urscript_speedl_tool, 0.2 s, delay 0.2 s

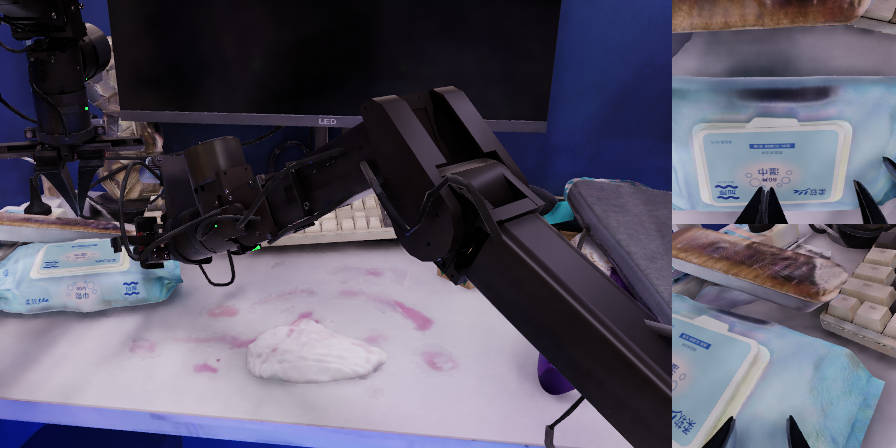R -233 344 773, -71 43 56, 69 24 68, 25. L -314 288 780, -2 100 7, 97 1 25, 0. Camera 400, 0 37 93, 100 0 0

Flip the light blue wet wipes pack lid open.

speedl(in_tool([-0.034, 0.011, 0.008, 0.00, 0.00, 0.00]), a=5) # right
rq_move(187) # right
speedl(in_tool([0.000, 0.000, 0.000, 0.00, 0.00, 0.00]), a=5) # left
rq_move(255) # left
